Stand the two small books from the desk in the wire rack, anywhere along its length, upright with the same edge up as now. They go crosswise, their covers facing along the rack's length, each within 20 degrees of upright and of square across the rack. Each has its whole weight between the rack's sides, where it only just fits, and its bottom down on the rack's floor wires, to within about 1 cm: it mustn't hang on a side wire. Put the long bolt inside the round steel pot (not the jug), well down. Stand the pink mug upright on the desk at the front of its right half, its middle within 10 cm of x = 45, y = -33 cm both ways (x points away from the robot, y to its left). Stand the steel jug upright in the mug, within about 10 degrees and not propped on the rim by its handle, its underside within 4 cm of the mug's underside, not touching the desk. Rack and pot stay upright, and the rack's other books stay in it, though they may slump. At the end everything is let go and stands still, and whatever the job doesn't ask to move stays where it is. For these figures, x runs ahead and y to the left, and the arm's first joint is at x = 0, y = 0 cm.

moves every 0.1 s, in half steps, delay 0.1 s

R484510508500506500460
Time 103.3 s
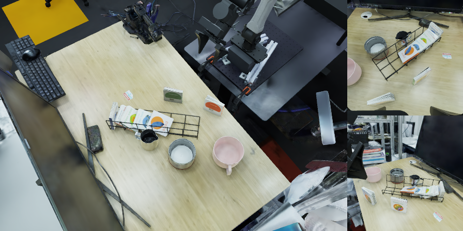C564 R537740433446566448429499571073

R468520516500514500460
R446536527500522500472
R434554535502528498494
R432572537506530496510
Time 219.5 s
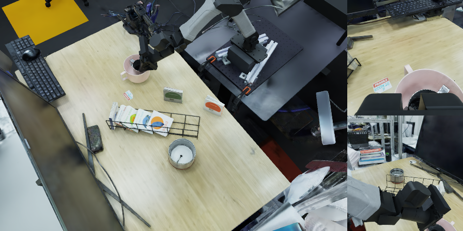C564 R465789452416552486482496598001

hold
hold
R500502500500500500514
R500502500500500500514
R500502500500500500513
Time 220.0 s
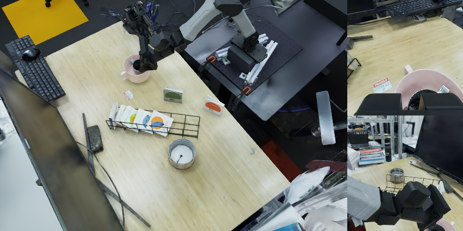C564 R464789451415552486482496598010

R502504502
R502504502
R502504502
R502504502
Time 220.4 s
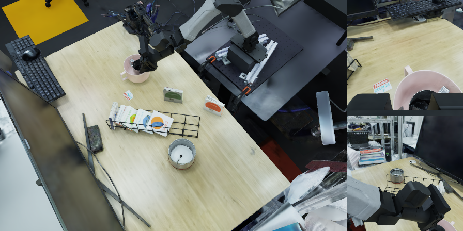C564 R464789452415551486482496598015

R502504502
R502504502
R502504502
R502504502
R502504502
R502504502
R502504500
R502504500
R502504500
R502504500
R502504500
R502504500
R502504500
hold
R502504500
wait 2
R498456498498500508500
R494408496494500518500
R502374490492502520500
R510342482490504524500
R532358468490508512500
R554396461490514498500
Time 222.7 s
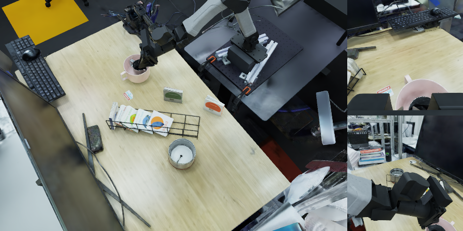C564 R465776451412545485482497598015

R558442459492516488500
R568474459494518478500
R570482467496524474500
R574472467496526472500
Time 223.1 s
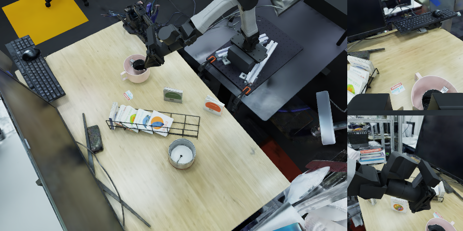C564 R474770444415551487485500599015

R576458463494528476540
R578452461492528476540
R580454465494528476540
R582462465496530474518
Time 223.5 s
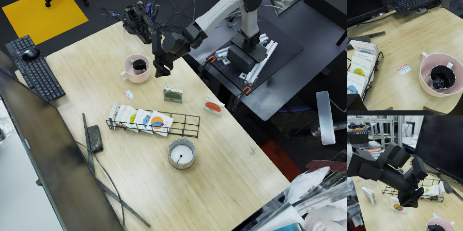C564 R486771436423564494493501600056

R584470467498530472506
R582478469498528472500
R578496473500528472500
R570514479504526470500
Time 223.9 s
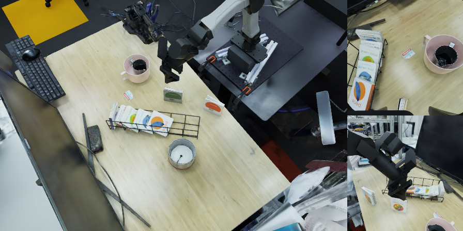C564 R497766428432573498502504600069

R560524483508524472500
R552526487508522474500
R536516494506518484500
R528502492504516490500
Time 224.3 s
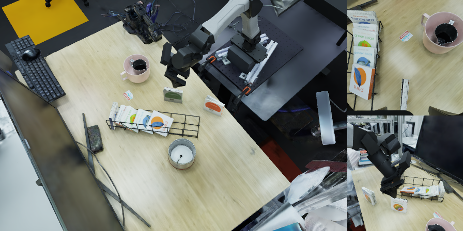C564 R507770425444583506510500599069

R520492488502514494500
R516488482500512496500
R516490482500510496500
R516492484500510496500
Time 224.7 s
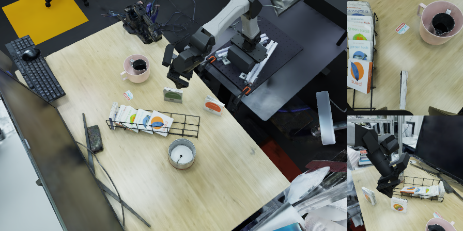C564 R509770424448585508513499599069

R514494484500510496500
R514494482500508496500
R512494484500508496500
R506494486500506498500
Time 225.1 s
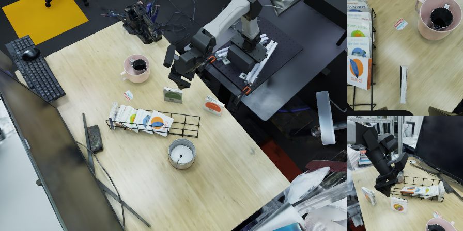C564 R512770423450586510516498599069

R502494486
R500494488
R498494486
R498494486
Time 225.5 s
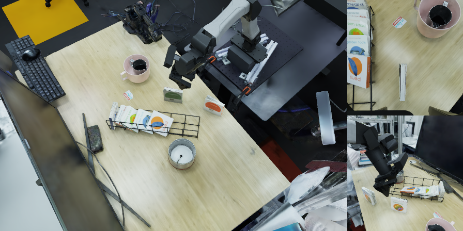C564 R513770423452587511517497599069

R498496488
R498498494
hold
hold
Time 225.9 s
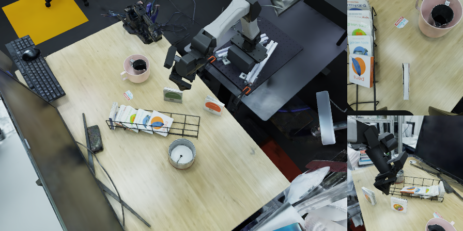C564 R513769421451587510518498598069

hold
hold
hold
R482522504
R466544506500500498500
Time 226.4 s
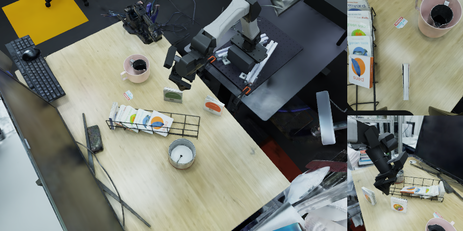C564 R512769421451587511518498598069

R450568507
R442578507498498496500
R446566505496496498500
R458558502494494498500
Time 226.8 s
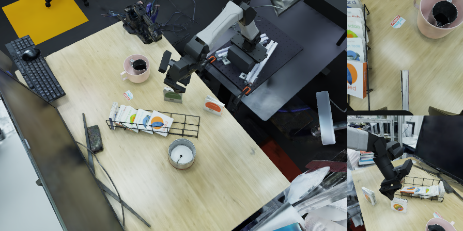C564 R507778423453587514521495598069

R470550494492492498500
R478548490492492498500
R486546494492492498500
R490546498494492496500
